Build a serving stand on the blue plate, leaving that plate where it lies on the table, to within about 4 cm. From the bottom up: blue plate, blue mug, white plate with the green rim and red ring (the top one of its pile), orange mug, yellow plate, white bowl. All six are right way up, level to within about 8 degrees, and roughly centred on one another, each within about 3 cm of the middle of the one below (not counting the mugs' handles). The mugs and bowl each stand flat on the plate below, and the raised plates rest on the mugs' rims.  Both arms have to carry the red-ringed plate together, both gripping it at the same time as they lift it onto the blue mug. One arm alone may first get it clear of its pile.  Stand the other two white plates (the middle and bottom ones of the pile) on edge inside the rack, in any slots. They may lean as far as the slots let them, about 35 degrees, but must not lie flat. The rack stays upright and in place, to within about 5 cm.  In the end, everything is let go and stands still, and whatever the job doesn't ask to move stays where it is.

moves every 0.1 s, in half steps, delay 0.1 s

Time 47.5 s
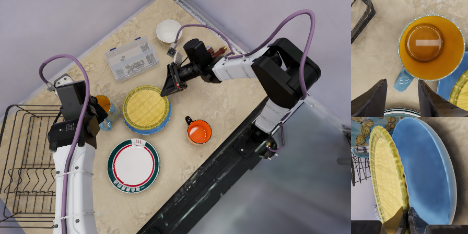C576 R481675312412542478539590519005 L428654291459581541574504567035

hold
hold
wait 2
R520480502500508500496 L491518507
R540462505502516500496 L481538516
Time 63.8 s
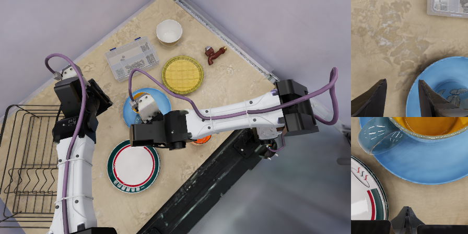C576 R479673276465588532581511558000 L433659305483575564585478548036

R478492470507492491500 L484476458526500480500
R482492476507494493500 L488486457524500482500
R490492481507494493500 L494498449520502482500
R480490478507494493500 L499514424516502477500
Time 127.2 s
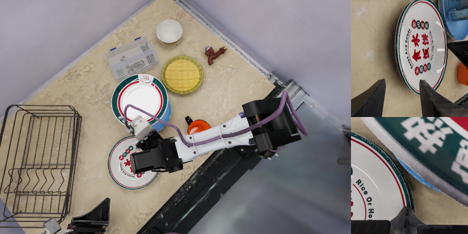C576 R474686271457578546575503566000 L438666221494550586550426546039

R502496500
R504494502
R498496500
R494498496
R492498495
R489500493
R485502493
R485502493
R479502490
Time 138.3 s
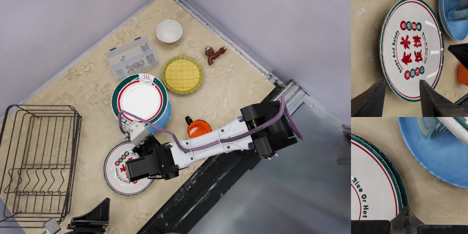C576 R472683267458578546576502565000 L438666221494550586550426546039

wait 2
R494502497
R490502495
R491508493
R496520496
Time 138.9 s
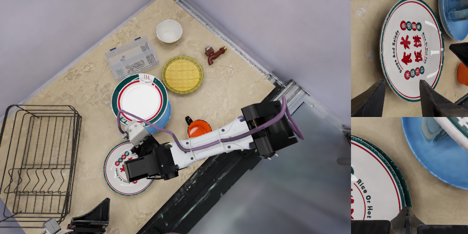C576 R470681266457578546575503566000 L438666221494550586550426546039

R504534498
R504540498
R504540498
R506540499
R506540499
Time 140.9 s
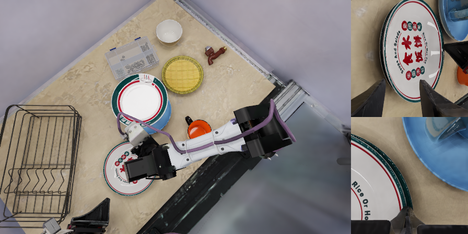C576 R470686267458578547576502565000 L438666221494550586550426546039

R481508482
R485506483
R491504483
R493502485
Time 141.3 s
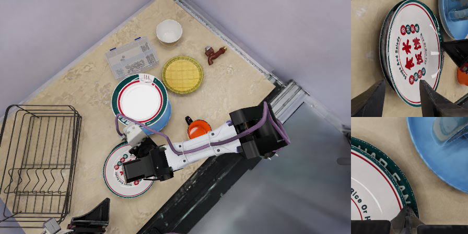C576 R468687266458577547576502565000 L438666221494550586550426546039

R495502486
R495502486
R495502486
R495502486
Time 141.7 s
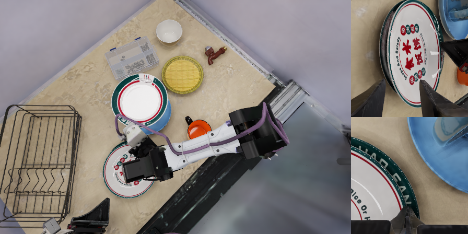C576 R468687266458577548576502565000 L438666221494550586550426546039

R499500488
R499498490
R501498492
R499498494
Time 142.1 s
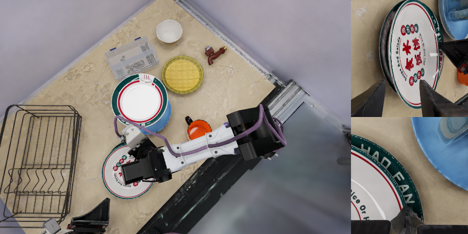C576 R468687265459578547576501565000 L438666221494550586550426546039

R498498496
hold
hold
hold
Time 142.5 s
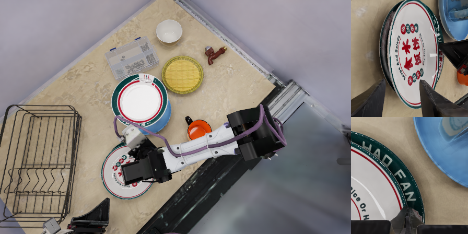C576 R468687265459578547576502565000 L438666221494550586550426546039

hold
L496518506496500500500
L491538509492500499500
L488550525490500499500
L489558537492498501500
L490550541496496502500
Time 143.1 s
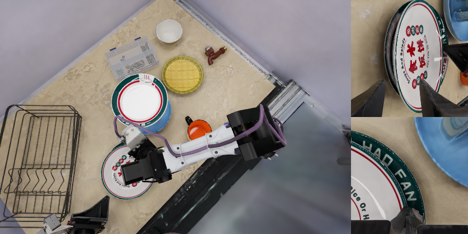C576 R468687264459578546576502565000 L437668223495552585549427547039

L485536537499494506500
L479524534501492508500
L479520534501492508500
L486516523501492506500
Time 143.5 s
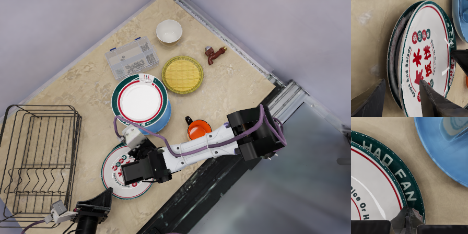C576 R468687264459578546576502565000 L437675229498554584549427548039

L493512513500494504500
L494508503502494504500
L496508500500496504500
L500510498500496502485
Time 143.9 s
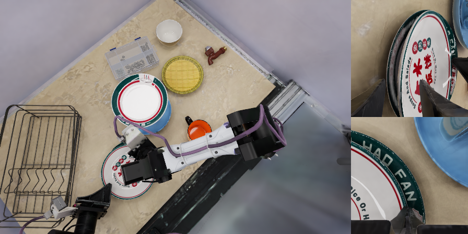C576 R468687264459578546576502565000 L435676232496553584549428548039

L502512496498496502485
L504510496498498500489
L502506498
hold
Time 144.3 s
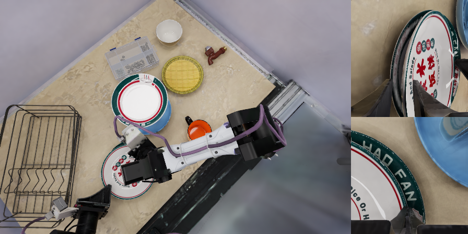C576 R468687264459578546576502565000 L435677231494554584548428550024

hold
hold
L502500500500500500477
L502500500500500500477
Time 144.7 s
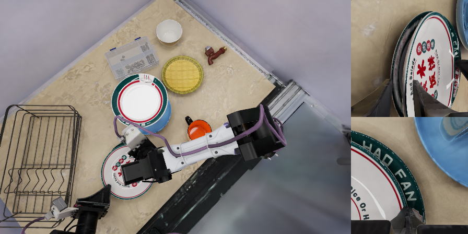C576 R468687264459578546576502565000 L435677231494554584549428550019

L502500500500500500485
L502496502
hold
hold
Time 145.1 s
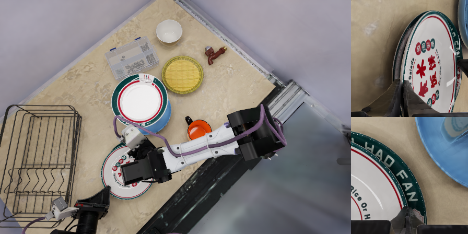C576 R468687264458578546576502565000 L435678231493554584549429550004

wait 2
R508486505500500500514
R511470509500500500508
R517452513500500500511
R524432522
R532418529506502499509 L500486500511500491497
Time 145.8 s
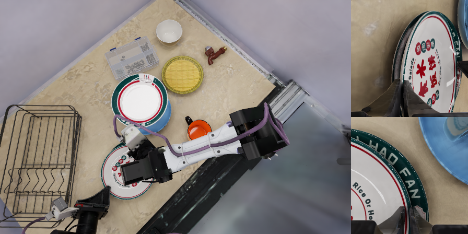C576 R468685263457579544575505566010 L435678231493554584549429550004

R535412533506502497507 L500474498519500484497
R543410540508504495511 L502462500530502478497
R548406546511506493507 L502456500536504475497
R543432540511506493505 L510464503530508480497
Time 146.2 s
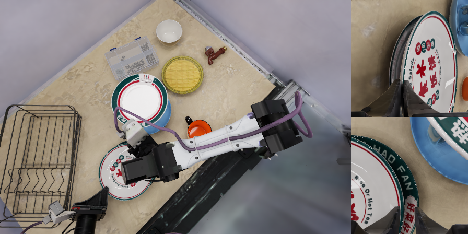C576 R470673265455578543575507565021 L434675230494549587543423547004

R559442543513508491507 L514474505521510486497
R574452549515510489507 L516482505515510493497
R590450556517514487505 L512488503510508495497
R603452561519518490507 L508492501506506495497
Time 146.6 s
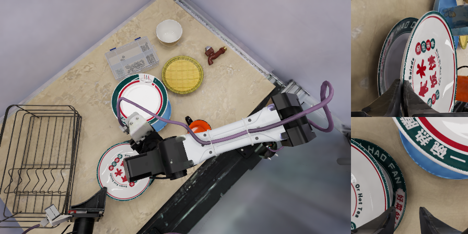C576 R476664267456579544576506565029 L434672231497542591539417540004

R613464564519520488507 L508494501506504495497
R621478565521520486505 L506496501504504496497
R594490552519516486500 L504498500
R594494546519516488500
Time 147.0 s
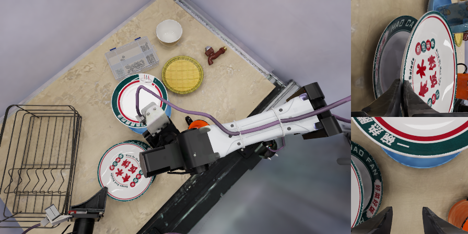C576 R486657271459578547579505561036 L435671231499540592538415537004

R597498542517516487500
R605504541517516487500
R606512523513514489500
R600522509509512493500
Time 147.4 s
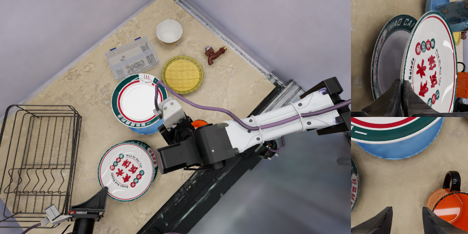C576 R499656275464578550583503556036 L435671231501539592538415536004

R580528507509510491500
R562534501509510493500
R544532498506510495500
R539536495504508494500
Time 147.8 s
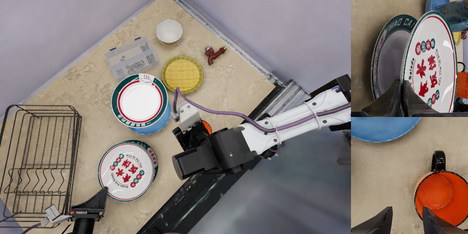C576 R508659272465580549584503554036 L435671231501539592538415536004

R534532497504508496500
R530524503504506496500
R524522502504506498500
R520520502504504498500
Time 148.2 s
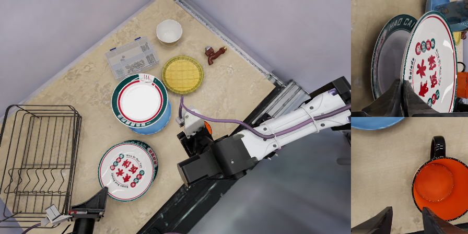C576 R511663269466580549585504553036 L435671231501539592538415536004

R520520502504504498500
R520520500504504496500
R520520500504504496500
R520518504504504496500
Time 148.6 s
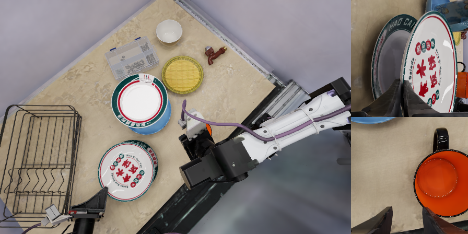C576 R512664267465581548585506552036 L435671231501539592538415536004

R519518508506504497500
R517516512506502495500
R517512513508502495500
R515510515508502495500
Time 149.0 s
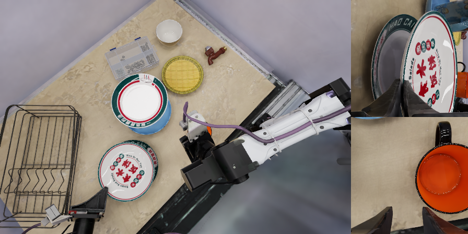C576 R512665265465581547586508551036 L435671231501539592538415536004

R517510515508502495500
R517510515508502495500
R515508515508502495500
R511502513508500497500
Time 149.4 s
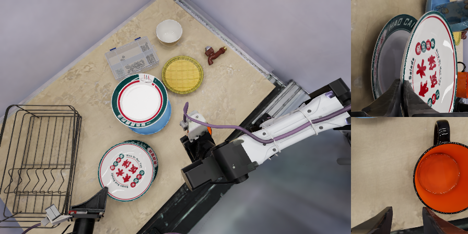C576 R513667266466581547586507551036 L435671231501539592538415536004

R507498511506500499500
R505498510506500499500
R505498510506500499500
R503498508
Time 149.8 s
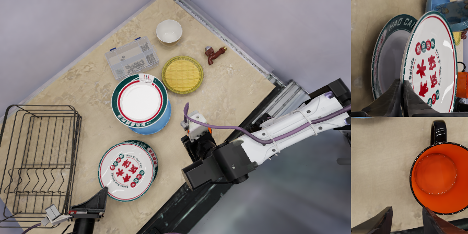C576 R514667267467581548586505551036 L435671231501539592538415536004

R502498504
hold
hold
hold
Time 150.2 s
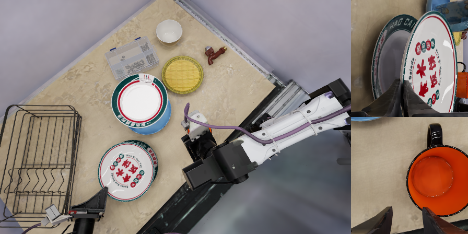C576 R514667268467580550586504551036 L435671231500539592538415536004

hold
R491514511 L492478499497502512497
R484530525 L482456500494504524497
R477540532 L472428502489508537497
R469542531 L459404505488510549497
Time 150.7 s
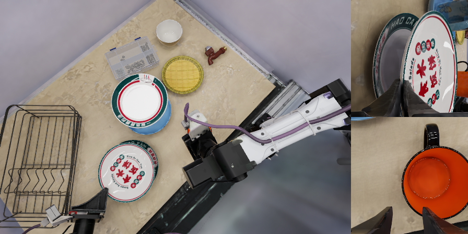C576 R515669270469580551586501551036 L435669230499541591542418537004

R464534519496498506500 L461402505486512551497
R465532511496496506500 L470414499482512549497
R465530507496496506500 L474420498480512544497
R469532507496496504500 L472418498478512546497
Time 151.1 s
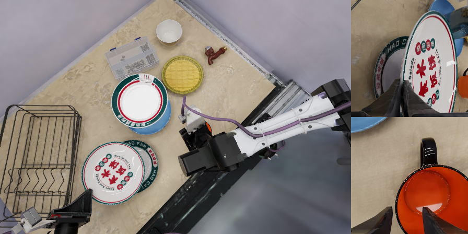C576 R513674274469579552587502550036 L428655231491544590564433539004

R474526504496496502500 L470412497480510550497
R478518500494498501500 L470408497481510553497
R482510494494498501500 L468410497481510553497
R486510495494498501500 L466408497481510555497
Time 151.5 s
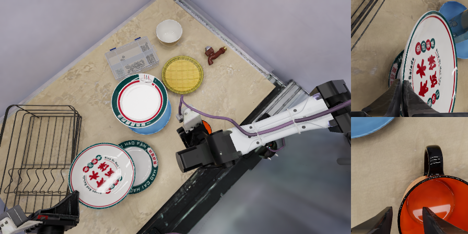C576 R511676276468579552586502550036 L423643232485549586579453540004

R488510495494498499488 L464404499481512555497
R488510495494498499488 L462406499481512555497
R491510493494498499467 L460408499481512555497
R495506494496498500475 L458408498483510557497
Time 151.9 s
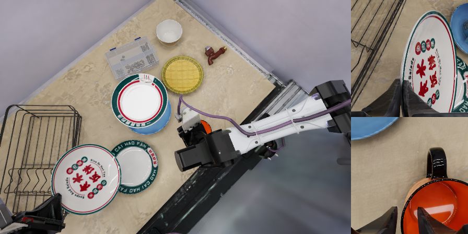C576 R510677276467579551586503551020 L418630232478550583590477538004

R497504494496498500485 L454408500483510557497
L450404500483510559497
L460424501488508545497
L456424502488508545497
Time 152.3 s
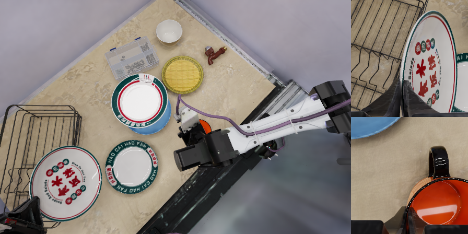C576 R509677276467580550586503551004 L412619232470550581594502534004

L454422502488510547497
L460430503490508541497
R500482498 L451424506490508547497
R500462498 L447426506490508551497
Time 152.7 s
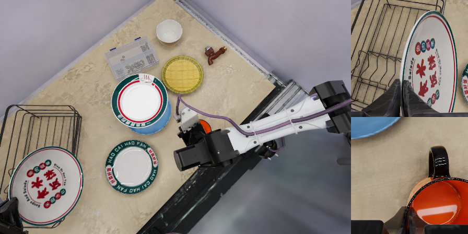C576 R509677276467580550586503552004 L406612233466550580594519528004

R500442498 L431426508487510557497
R500422498 L421428509487510563497
R498426504504502504497 L413438507486510567497
R499440510507502507497 L407438506488510571497
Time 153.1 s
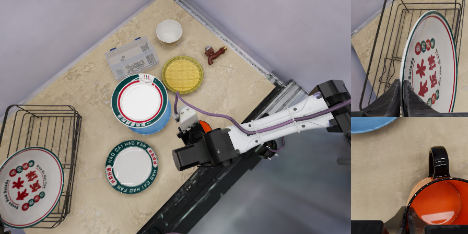C576 R509674273469583547586503552004 L398609234462550578591538520004

R505458512508502505497 L403444506489510575497
R505464512510502505497 L401450510491512578497
R501464512507502507497 L417470509494510572497
R497462512507502509497 L433496508495508562497
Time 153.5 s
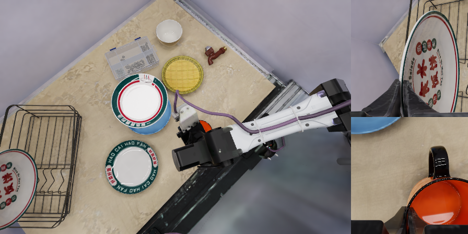C576 R509672273469583546586503552004 L387608235455545577579560511004

R495464514507502509497 L453500508498506548497
R493470511507502507497 L465490507501504538497
R495484512508502505497 L472472504505502535497
R497496510508502501497 L476470504507500531497
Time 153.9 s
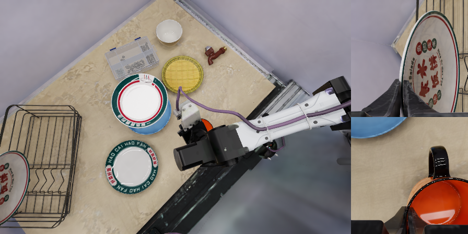C576 R509668274467582547586505551004 L382617235453543577572569505004

R499502506 L482476502508500525497
R500504504 L486468501508500523497
R500504500 L488462501508498523497
R498504498 L488460501508500523497
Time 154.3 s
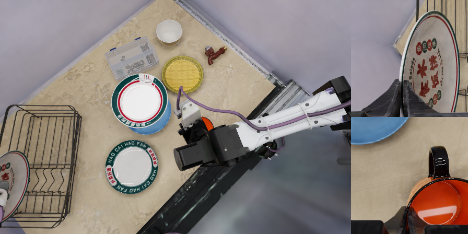C576 R509667276467580550586504551004 L381620235453542577570571505004

R498506498 L490464501508500521497
R498504498 L492468501506500521497
R498504498 L492462501506500521497
L492456501508500521497
